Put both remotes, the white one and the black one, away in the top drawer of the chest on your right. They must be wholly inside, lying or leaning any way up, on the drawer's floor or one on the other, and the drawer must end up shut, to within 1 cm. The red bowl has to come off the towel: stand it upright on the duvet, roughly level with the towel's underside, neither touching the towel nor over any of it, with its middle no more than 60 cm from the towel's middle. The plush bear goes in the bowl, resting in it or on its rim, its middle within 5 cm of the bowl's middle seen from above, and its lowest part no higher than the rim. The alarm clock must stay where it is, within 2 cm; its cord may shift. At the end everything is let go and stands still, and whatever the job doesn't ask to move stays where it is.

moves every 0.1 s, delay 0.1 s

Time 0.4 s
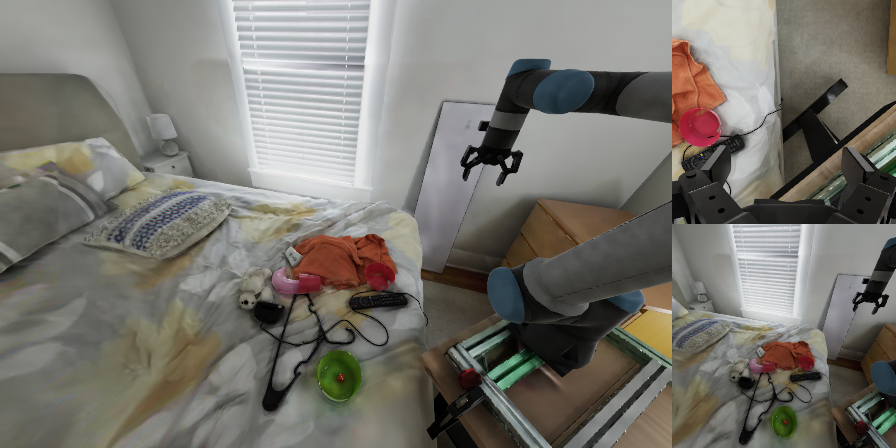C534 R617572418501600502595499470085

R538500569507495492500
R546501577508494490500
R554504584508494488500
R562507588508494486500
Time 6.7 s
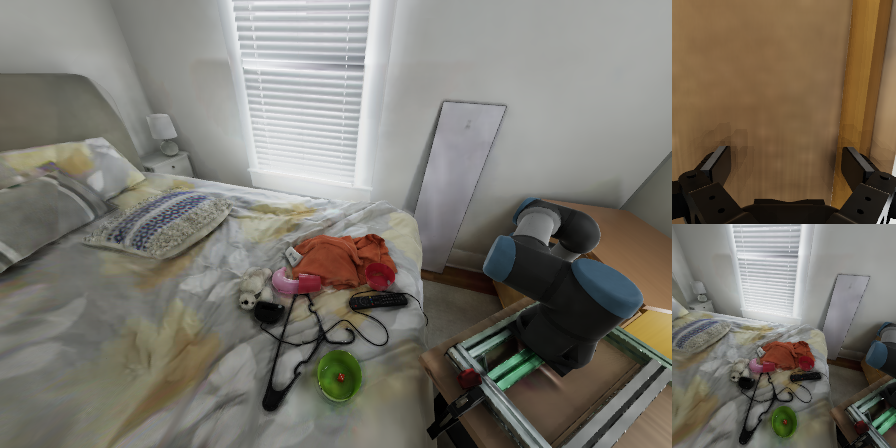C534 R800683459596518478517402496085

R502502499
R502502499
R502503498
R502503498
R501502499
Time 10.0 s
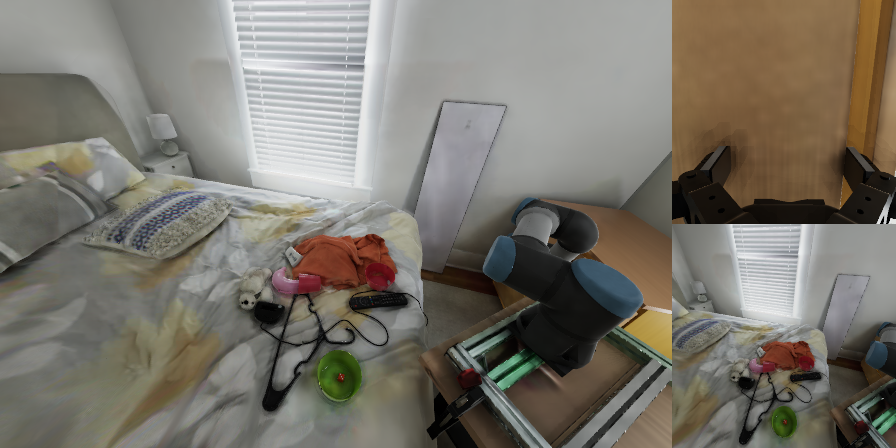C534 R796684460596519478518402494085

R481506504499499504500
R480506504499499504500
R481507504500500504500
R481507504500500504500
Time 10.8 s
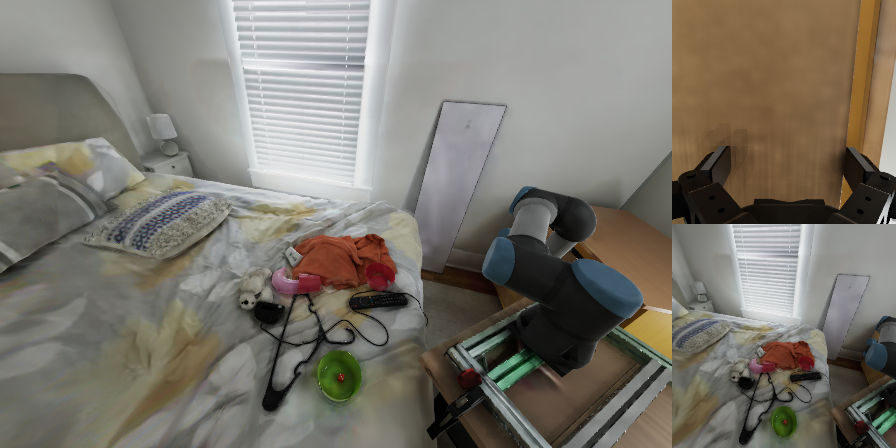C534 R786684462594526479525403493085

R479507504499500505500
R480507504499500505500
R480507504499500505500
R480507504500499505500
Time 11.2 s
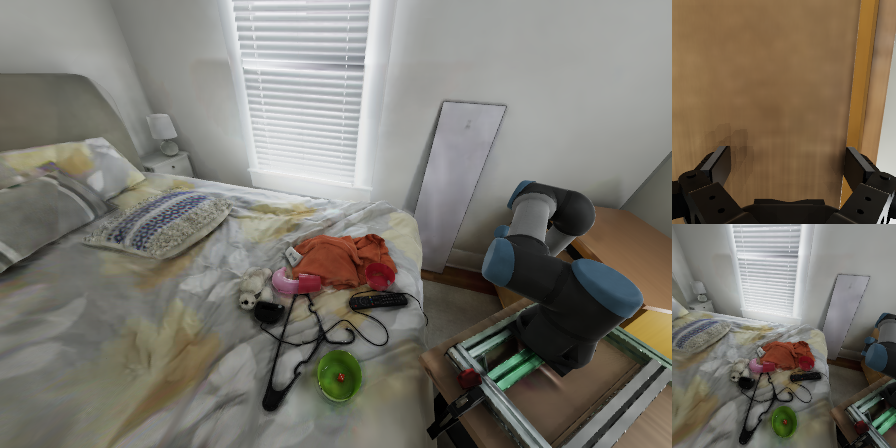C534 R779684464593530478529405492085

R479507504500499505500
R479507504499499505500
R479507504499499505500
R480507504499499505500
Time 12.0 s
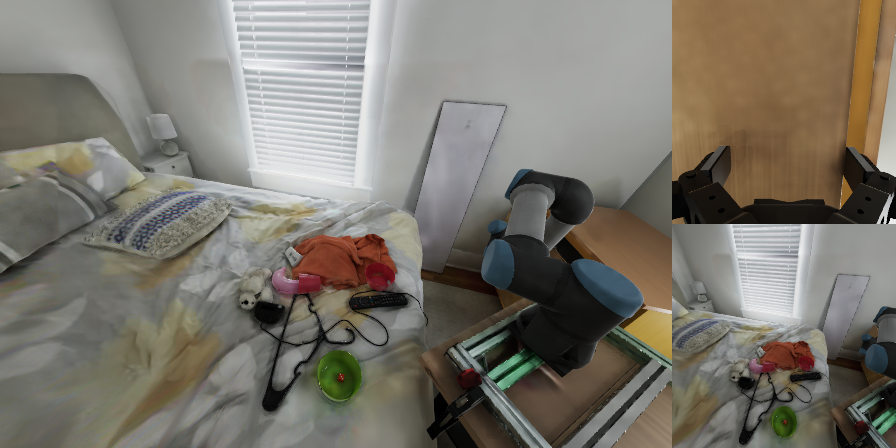C534 R768684467590538480537408490085

R480507503499499504500
R479507503499499504500
R479508504499499504500
R479508503499499504500
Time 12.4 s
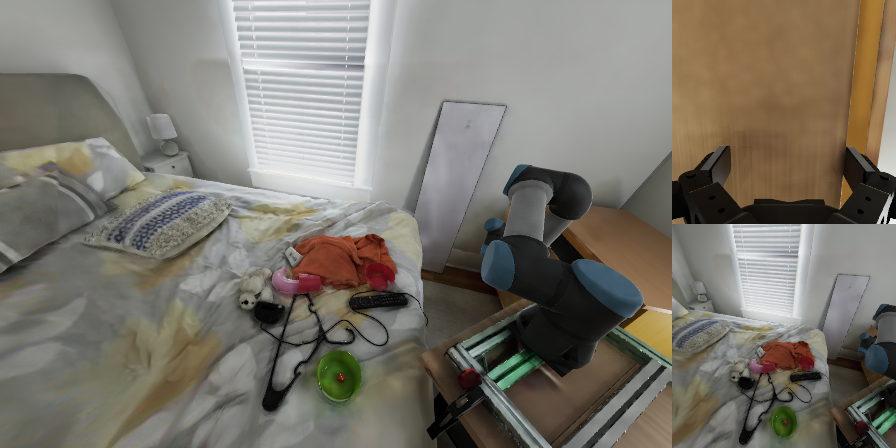C534 R763684468589541480539409489085

R479508503499499504500
R478508504499499505500
R480508503499499504500
R480508503499499503500
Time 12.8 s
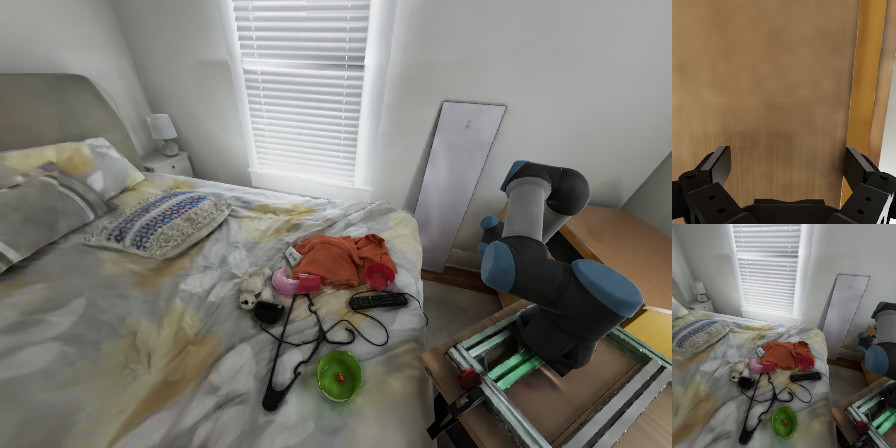C534 R757683469588543480542410489085

R479508503
R478508503
R478508503
R479508503
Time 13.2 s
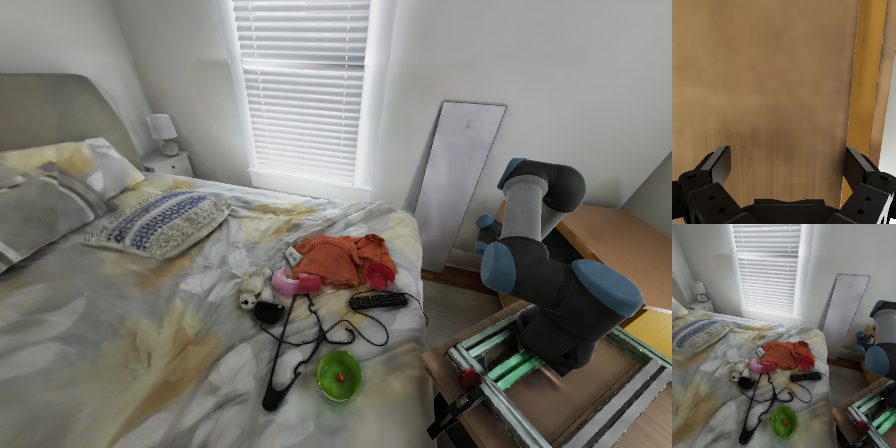C534 R751683471588544480542410488085

R478508503
R478508503
R482508502
R488497501
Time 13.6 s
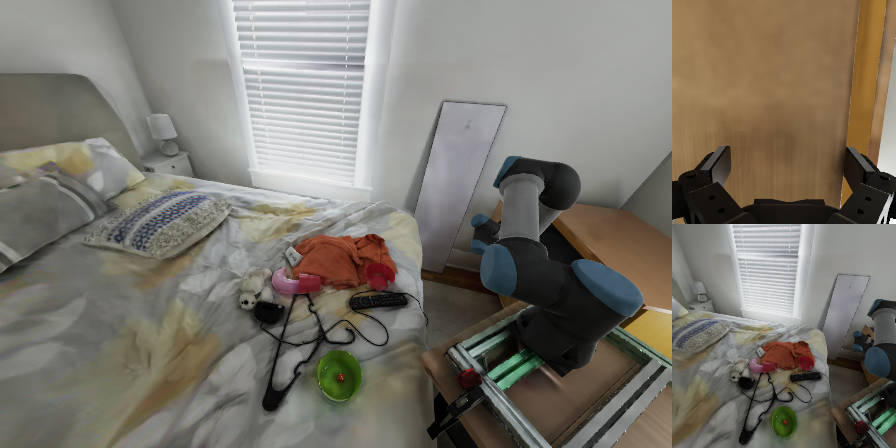C534 R746683472588544480542410488085

R492487500
R483467503500499508460
R475452507502500513460
R477450511503500514460
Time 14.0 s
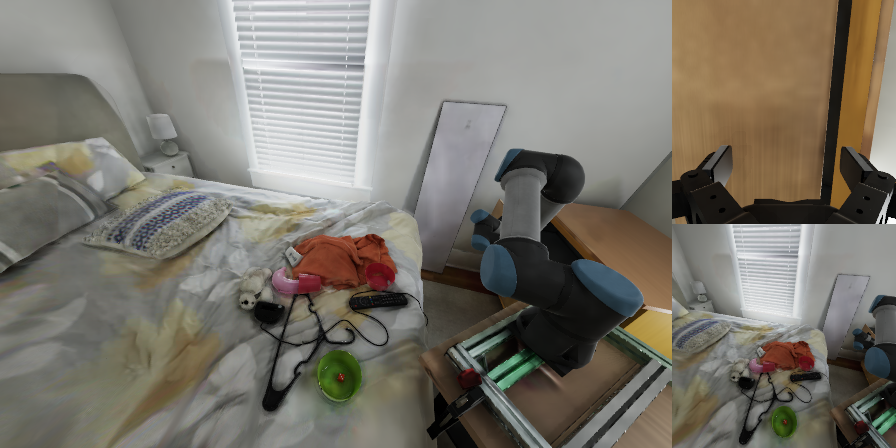C534 R740674473584551481550414489069

R486458512504500512468
R492466512503499510481
R492465511503500511494
R494466513503500510500
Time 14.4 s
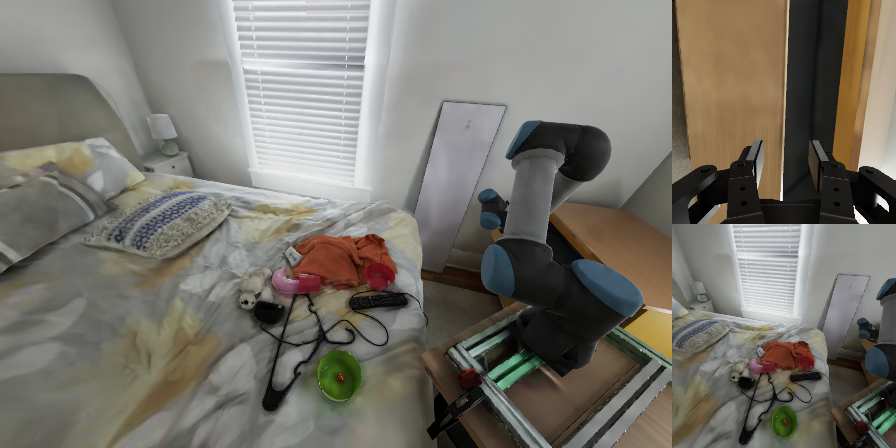C534 R736660477575563483562423487036

R495467515503501511500
R496467517503500510500
R496467518503500510500
R498477511502500506500
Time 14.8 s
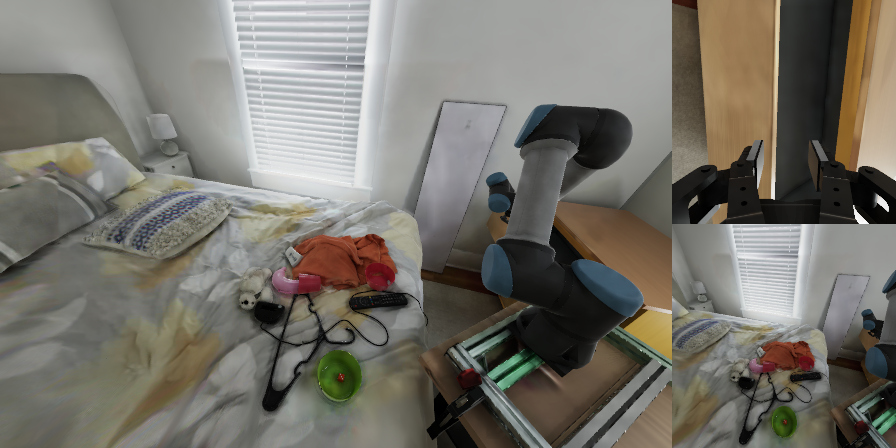C534 R734650482566574485572432484036

R500488505501500503500
R501496500
R501496501
R500496501
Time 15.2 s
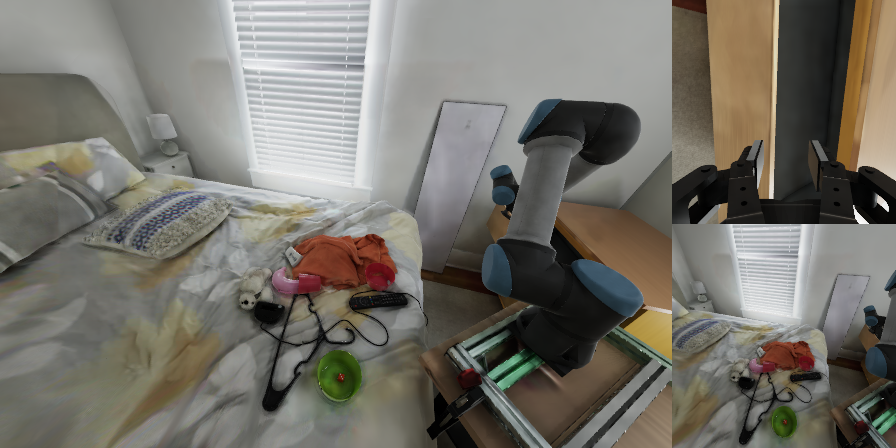C534 R734647483564575485574434484036

R500496501
R500497500
hold
hold
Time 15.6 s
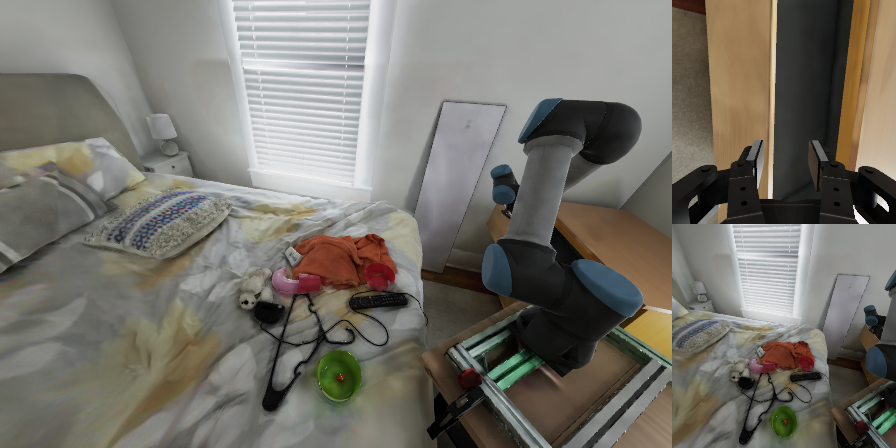C534 R734646484564575485574434484036

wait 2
R490502503501499501500
R462508510501494505500
R421515518501487511500
R378521521500480518500
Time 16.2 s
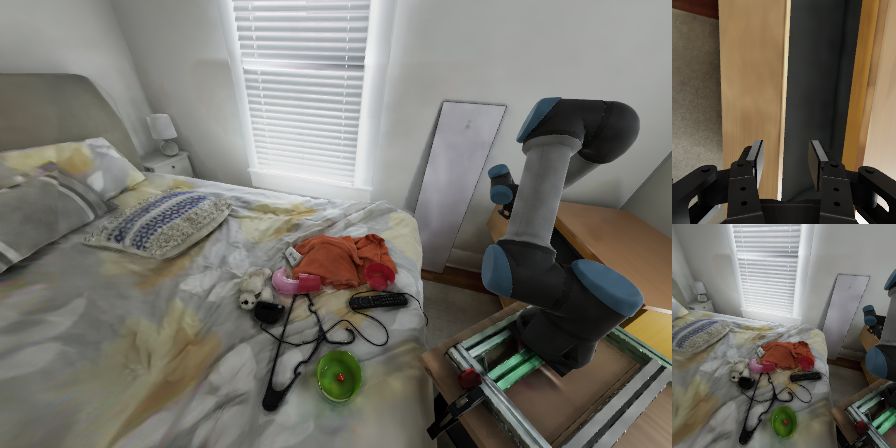C534 R726648486562578489577437486036

R342524514499476523500
R388517505499483516500
R374516492498481517500
R349517474496477521500
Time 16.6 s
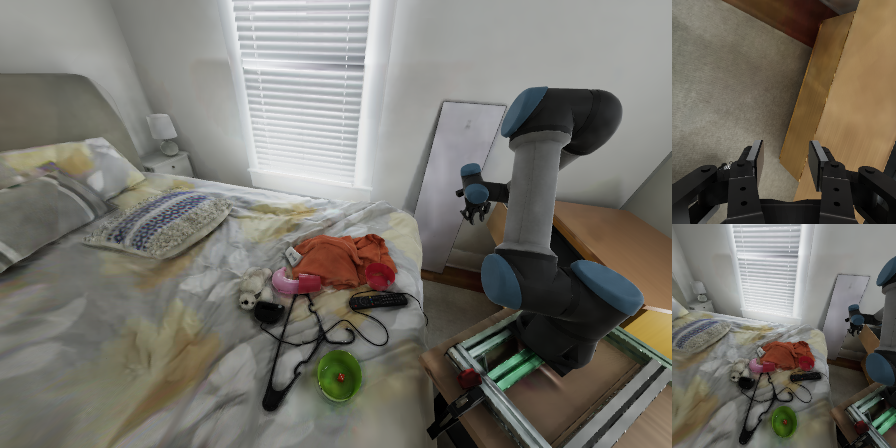C534 R680655489543590501590457508036

R367514475496480519500
R366511457495480520500
R355509436493478522500
R373508441493481518500
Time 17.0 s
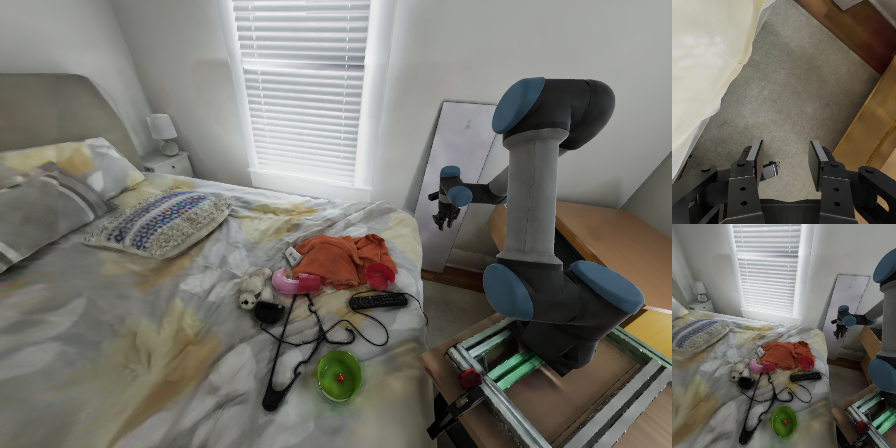C534 R631660477519598504592481533036

R388503431492482517500
R390501414490481518500
R405500424492483516500
R425497427492486513500
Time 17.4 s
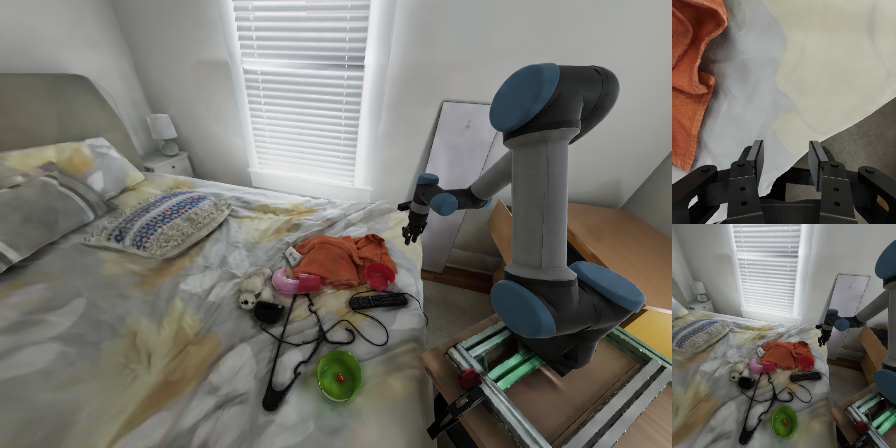C534 R581661444492599493580511558036

R436496426492488512500
R429494412490486513500
R459496444494491508500
R482498475497496504500
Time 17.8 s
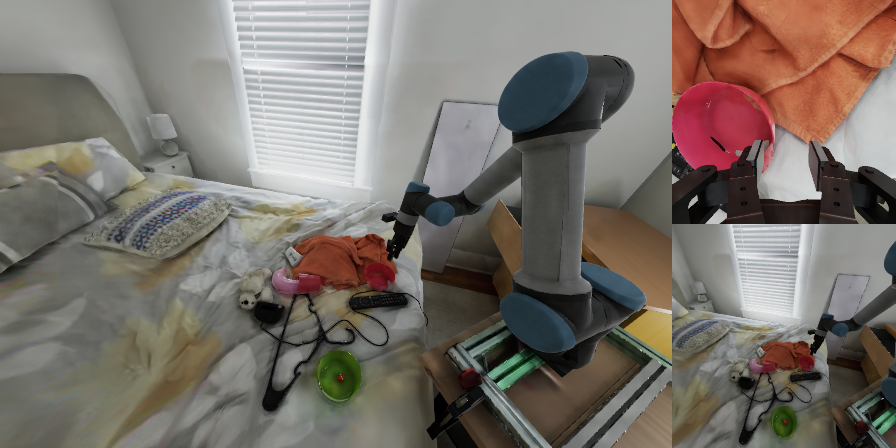C534 R561659419481596481569526567036

R496500493
hold
hold
hold
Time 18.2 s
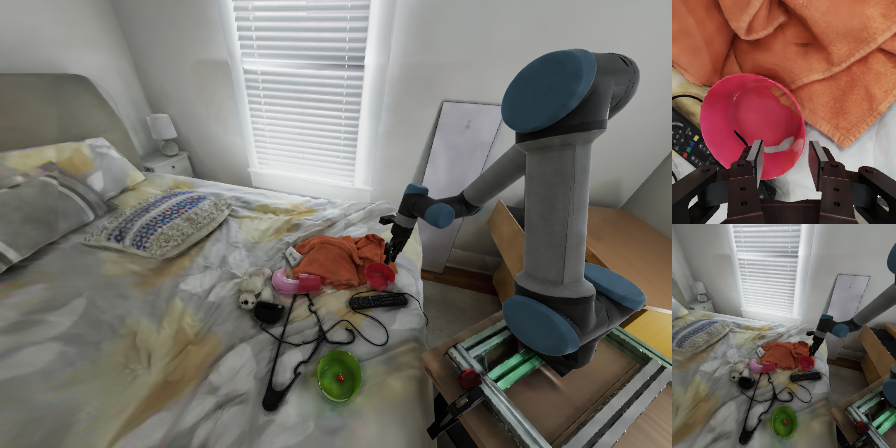C534 R560659418480596481569528567036

hold
R499507500
R498513501
R498517502
R498516502
R498517502
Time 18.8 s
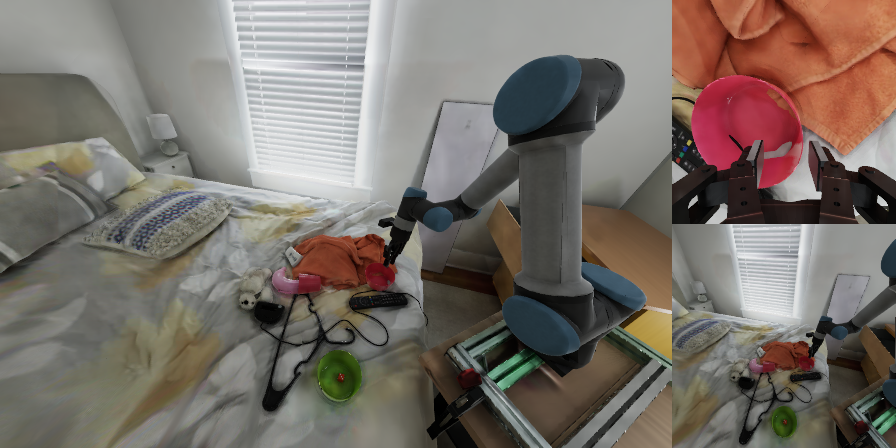C534 R560664418480596481568528567036

R498517501
R499518501
R499517500
R499516500
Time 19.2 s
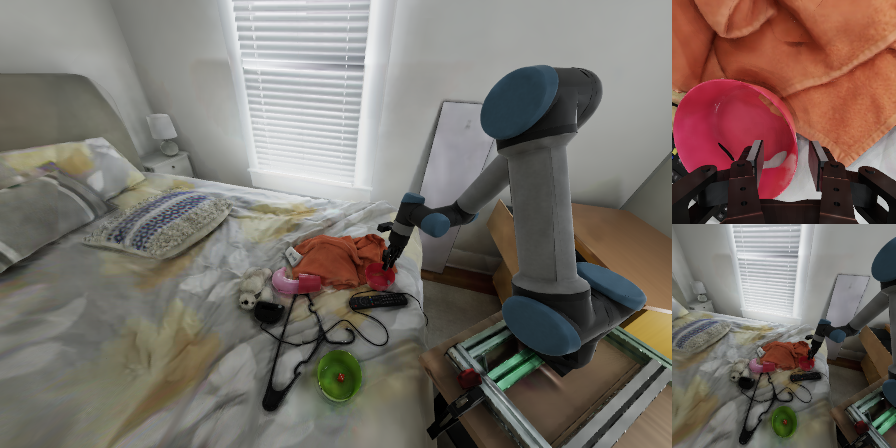C534 R560670418480596481568528567036

R499510500500500500464
R499505500500500500464
R499501500500500500466
R500501500500500499481
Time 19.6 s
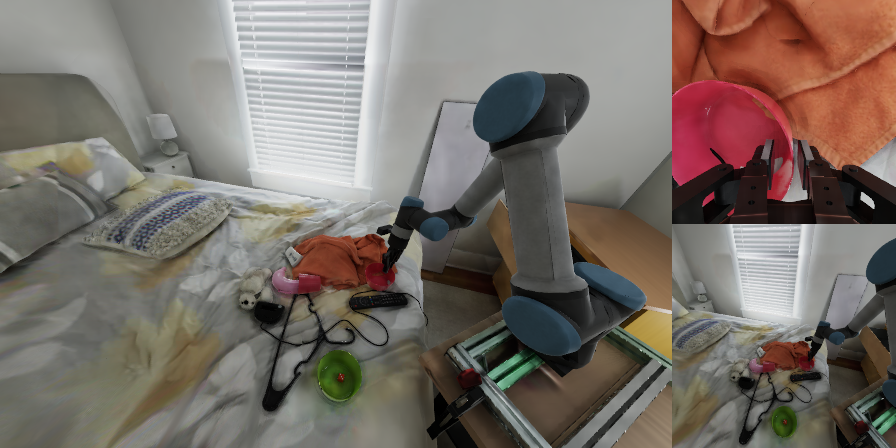C534 R560672418480596481568528567006

R500501500500500499494
hold
hold
hold
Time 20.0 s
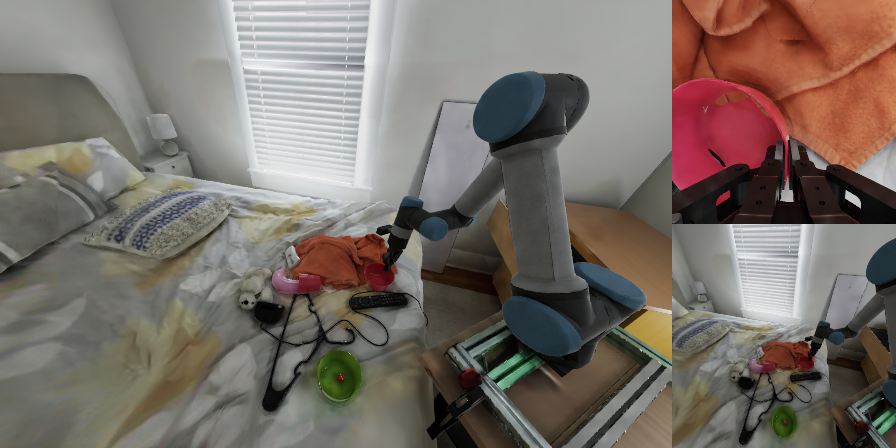C534 R560672418481596481569527567003

hold
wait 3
R500494500
R500487500
R498471497
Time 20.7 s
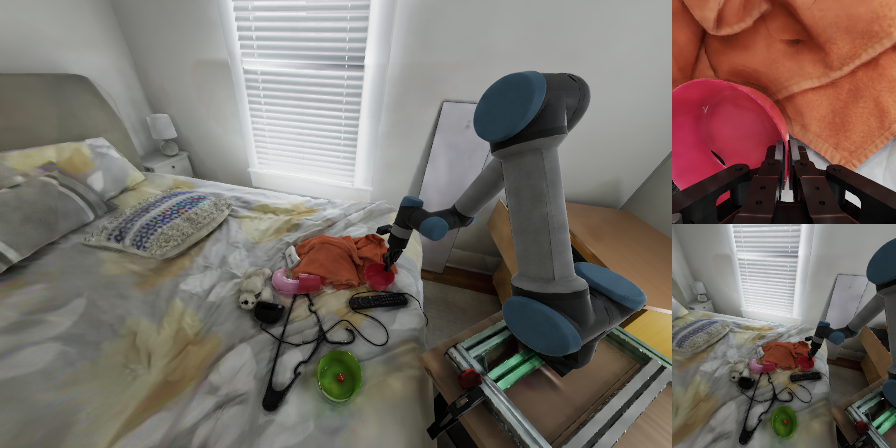C534 R560670418481596481569527567003

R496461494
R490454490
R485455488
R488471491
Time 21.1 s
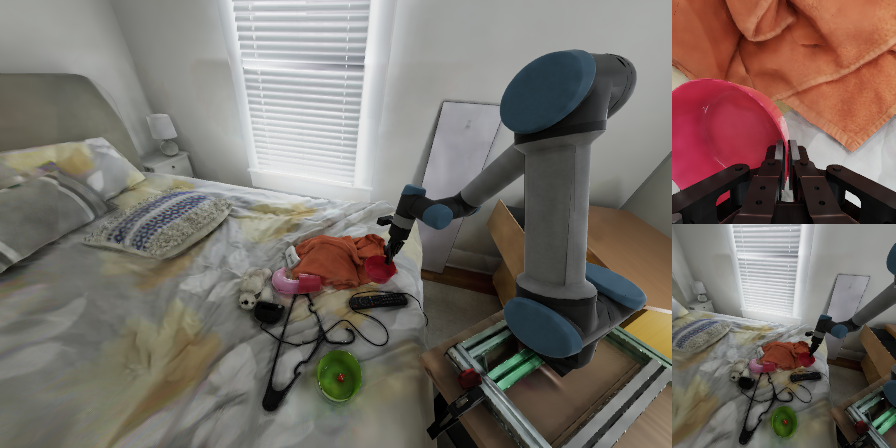C534 R557655415481596481569527567003

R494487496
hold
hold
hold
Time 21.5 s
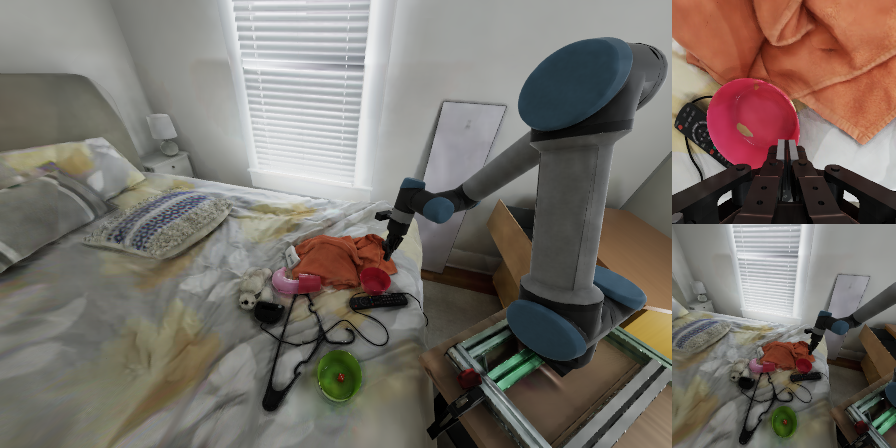C534 R555652414481596481569527567001

hold
R499506499500500500535
R498511497500500500535
R497516496500500500534
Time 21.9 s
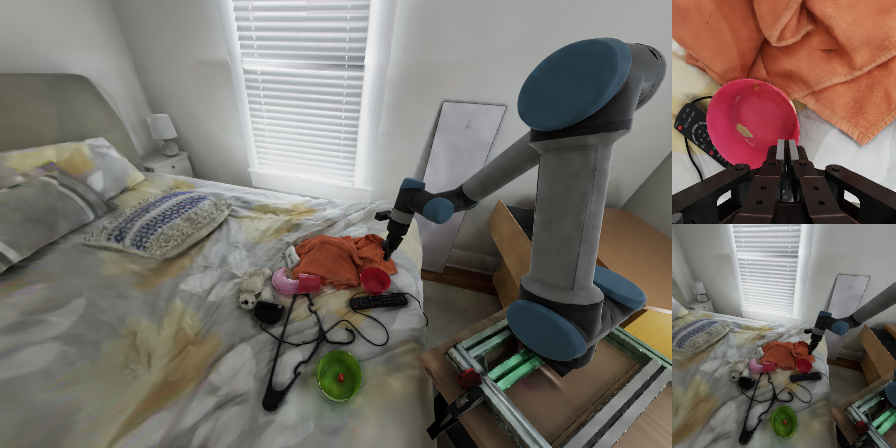C534 R555654414481596481569527567014

R497516495500500500522
R497517495499500500511
R498517494
R498515495
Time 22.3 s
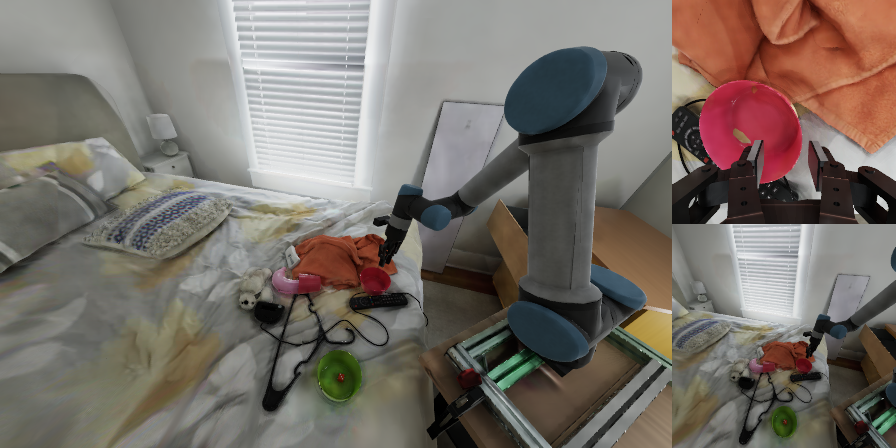C534 R554659413481596481569527567036

R499515497
R500516498
R501518498
R501518498
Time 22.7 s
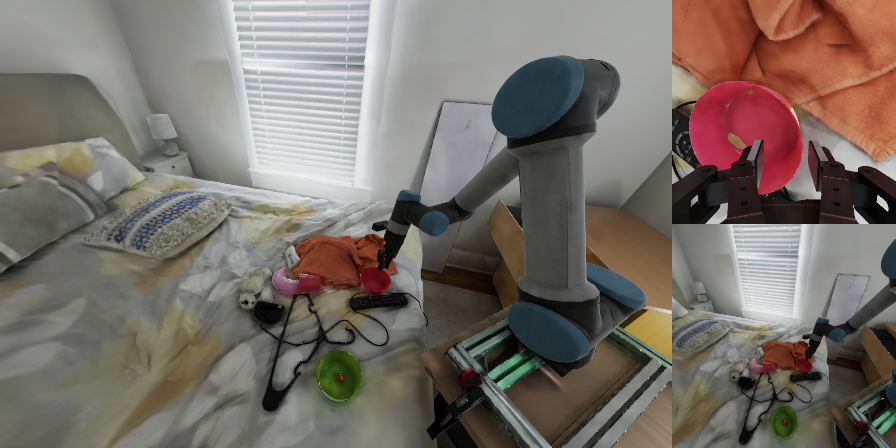C534 R553664412480596481569527567036

R500518499
R500518499
R500518499
R501515499
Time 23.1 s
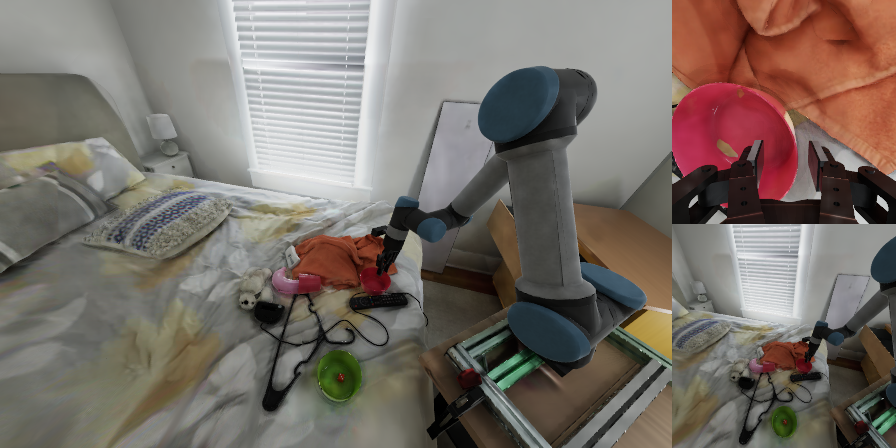C534 R553670412481596481569528567036

R501509499500500500464
R501504499500500500464
R500502499500500500466
R501502499500500500481
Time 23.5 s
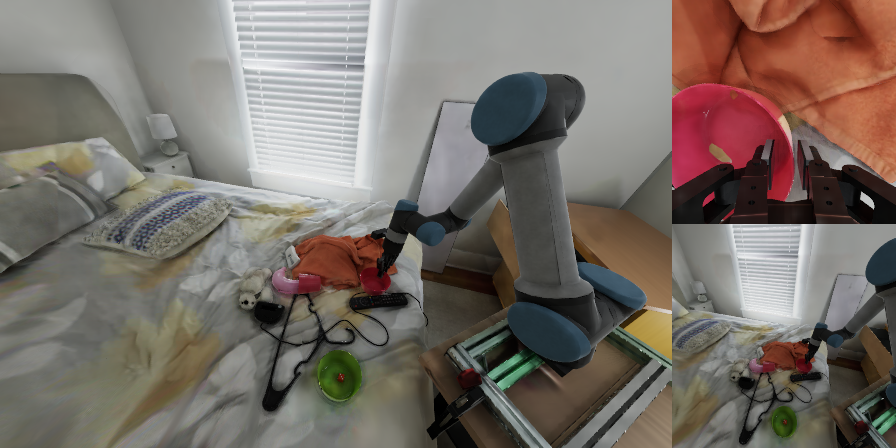C534 R553672412480596481569527567006

R501501499500500500494
hold
hold
hold
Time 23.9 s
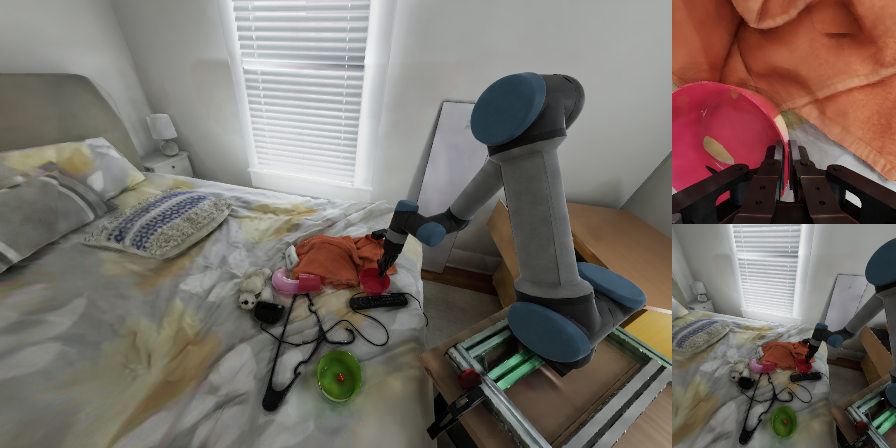C534 R554672412480596481569527567004

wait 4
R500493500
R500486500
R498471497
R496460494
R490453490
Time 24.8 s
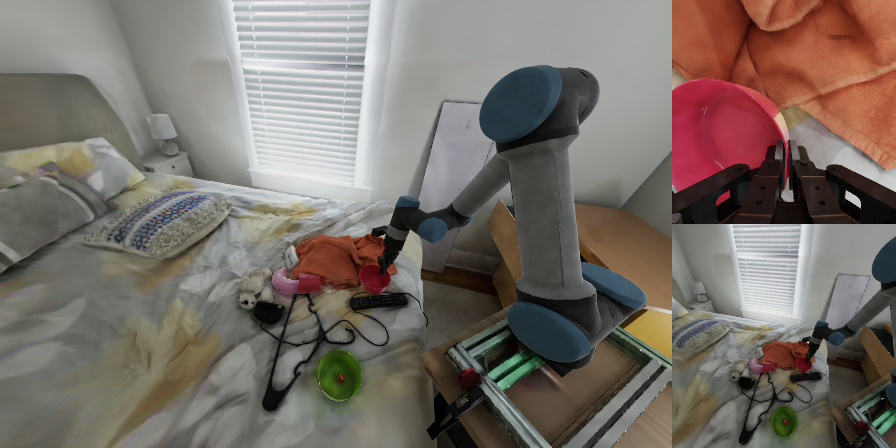C534 R553664411481596481569527567003

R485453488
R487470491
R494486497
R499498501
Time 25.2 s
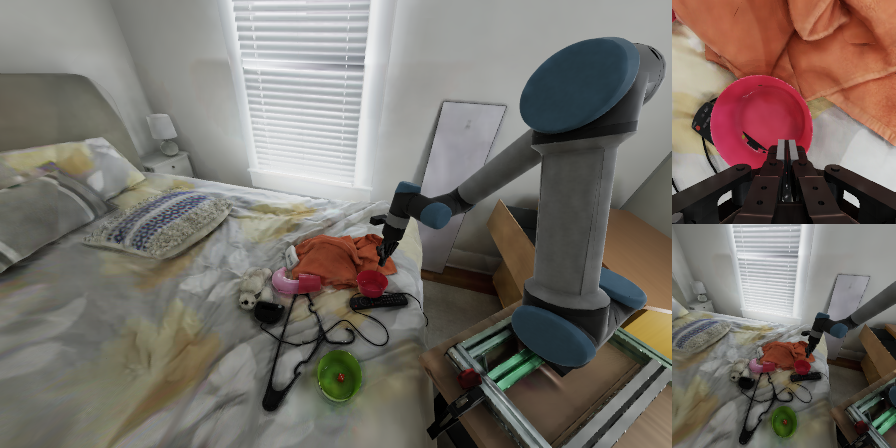C534 R550653408481596481569527567001

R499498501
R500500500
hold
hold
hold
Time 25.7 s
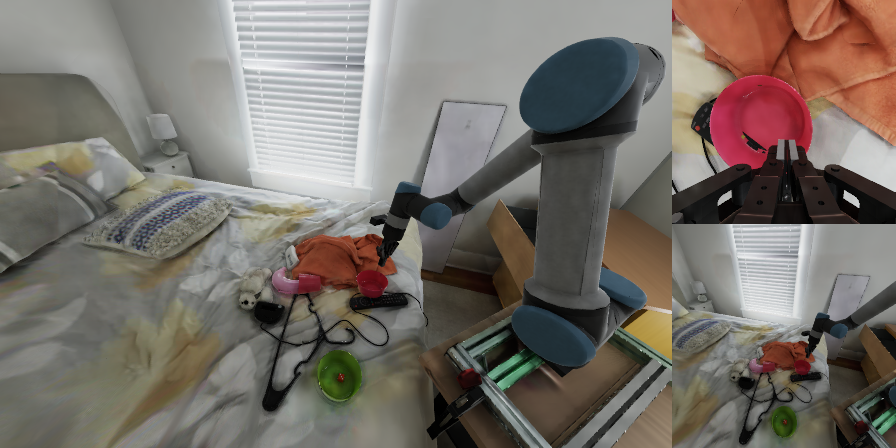C534 R550653408481596481569527567001

hold
R501505502498500500535
R502510504496500499535
R503515506494499499534
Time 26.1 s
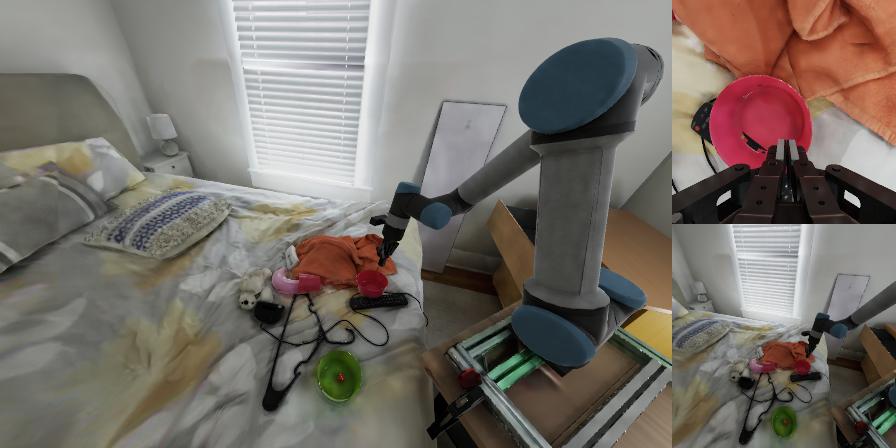C534 R550655408481596479569529567014

R503515507494499499522
R503515507494499500511
R503514506494500499500
R502510504496500499500
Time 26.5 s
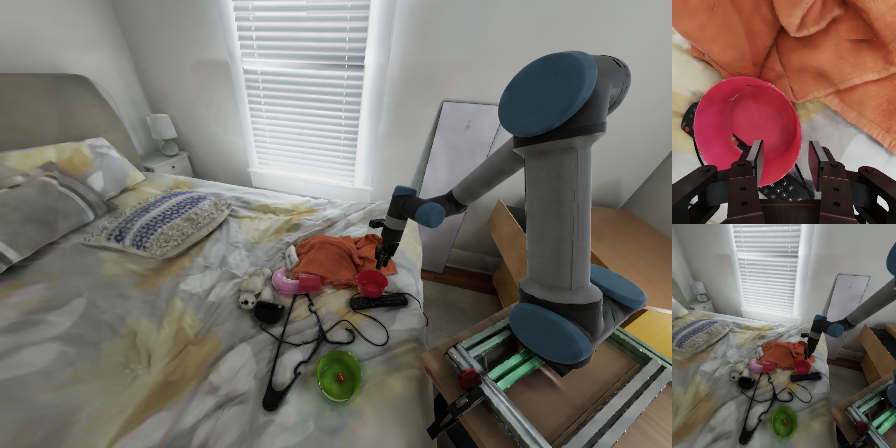C534 R551659410482594472568532565036

R501510501497500499500
R501510499498500500500
R500512499497500500500
R500511500497500500500
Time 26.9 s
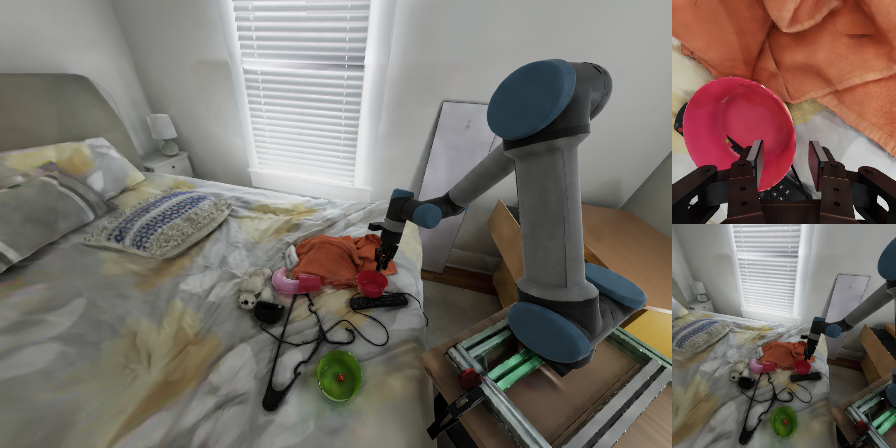C534 R551663410483593468569534564036

R500511500
R501510499498499500500
R500509499498499500500
R500506500
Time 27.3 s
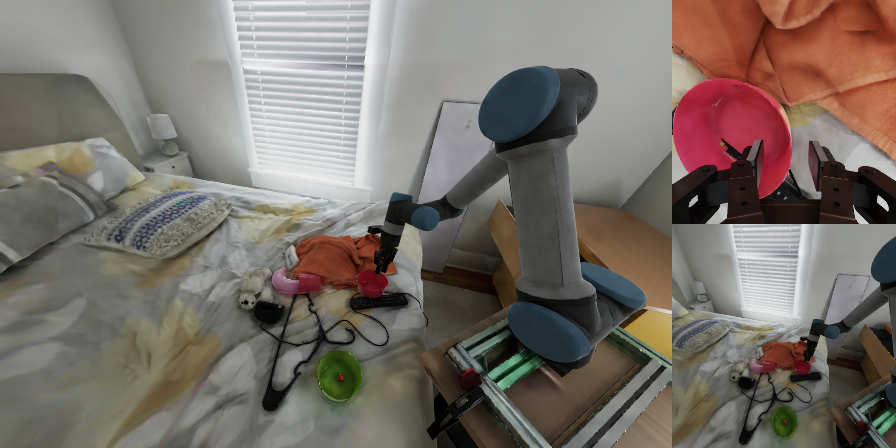C534 R551666410483592466568536564036

R500505500
R500505499
R499506498
R499506498
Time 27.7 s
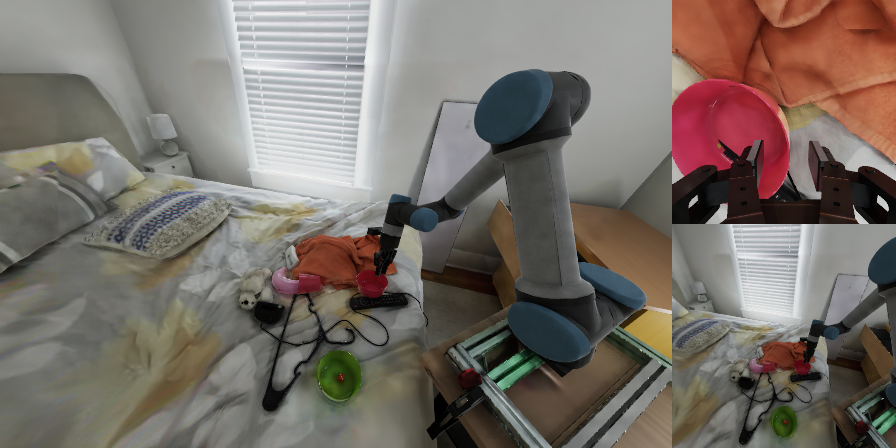C534 R551668410483592465568537563036

R499505497
R500505497
R500505497
R500505497
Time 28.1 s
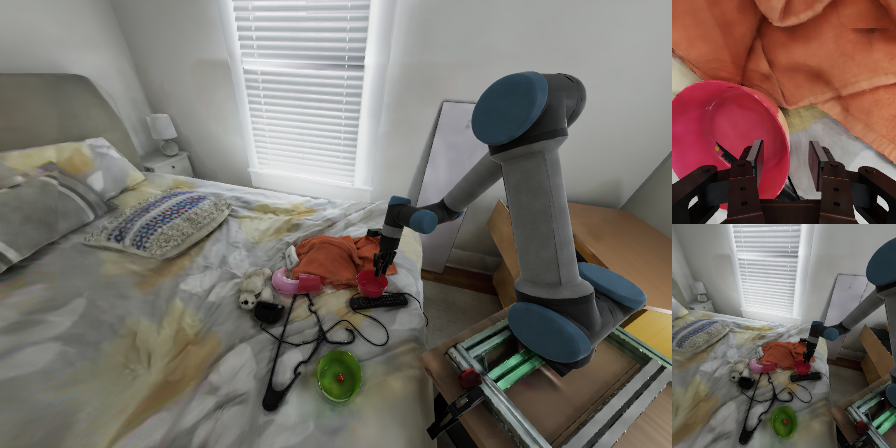C534 R551669409483592465568537563036

R499504497
R499504497
R499504498
R500504498
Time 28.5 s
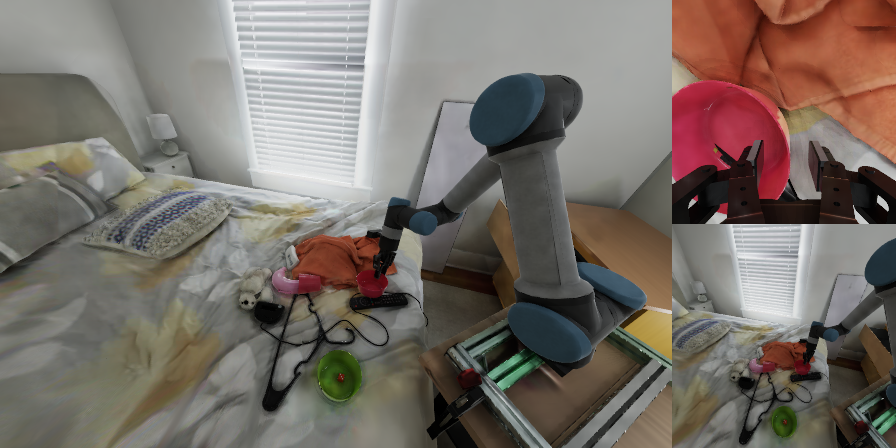C534 R551671409483592465568537563036

R500504498
R499504498
R499504497
R499503497
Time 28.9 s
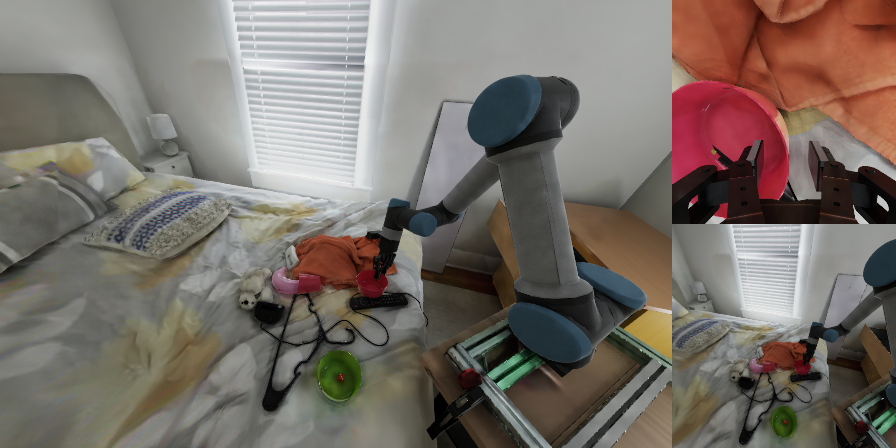C534 R551672408483592465568537563036

R499503498
R499504498
R500503498
R500502499500500499464
